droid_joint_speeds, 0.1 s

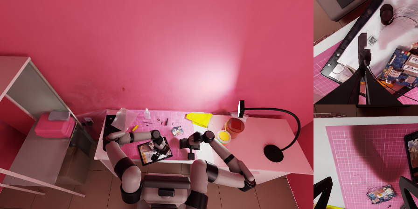R joints -4 72 -6 -143 -24 -50 -92, 310 -174 139, 2 2 -100, 1 100 2, 89. L joints -61 32 -85 -103 -58 -46 -55, 301 13 53, 1 -1 -100, 52 85 0, 7. Camera -114 31 1275, 57 2 -82, 4 -100 0

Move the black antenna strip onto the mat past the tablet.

[0.00, 0.00, 0.00, 0.00, 0.00, 0.00, 0.00, 0.01, 0.01, 0.01, 0.00, -0.01, 0.00, 0.00, 0.00, 0.98]
